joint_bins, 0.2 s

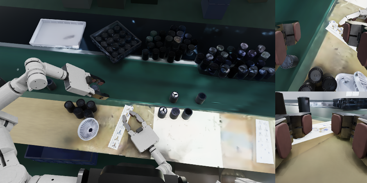R joints 103 -84 -148 -75 -110 18 126, 517 94 19, 77 63 -4, 63 -77 -3, 41. L joints -152 -46 144 -110 -81 76 10, 572 234 262, 24 -52 -82, -92 -38 -3, 95. Camera 19 -8 1278, 48 3 -88, 8 -100 1

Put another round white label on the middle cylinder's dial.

128 128 128 128 128 128 128 102 128 128 128 128 128 128 128 241
